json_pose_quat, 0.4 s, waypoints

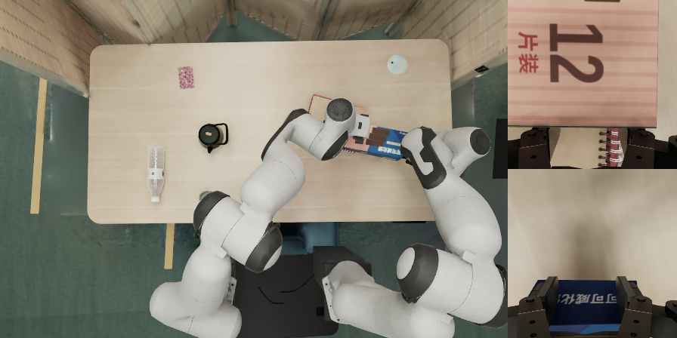R 474 -444 106, 6 17 -98, -97 23 -2, 45. L 525 -224 81, -7 -24 -97, -97 22 2, 45. Camera 334 83 1365, 6 0 -100, -1 -100 -1
{"right": {"position": [0.474, -0.444, 0.106], "rotation": [0.078, -0.619, 0.780, 0.048], "gripper": 0.045}, "left": {"position": [0.525, -0.224, 0.081], "rotation": [0.104, 0.619, -0.775, 0.073], "gripper": 0.045}}

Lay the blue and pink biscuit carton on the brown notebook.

{"right": {"position": [0.515, -0.366, 0.101], "rotation": [0.082, -0.617, 0.779, 0.067]}, "left": {"position": [0.553, -0.207, 0.099], "rotation": [0.118, 0.612, -0.776, 0.095]}}
